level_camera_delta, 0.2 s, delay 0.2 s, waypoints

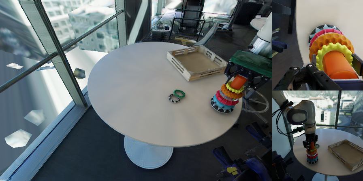R 430 398 408, 0 100 1, -66 -1 75, 64. Camera 537, 0 72 69, 100 0 0

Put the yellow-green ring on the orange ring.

R501501500499500500514
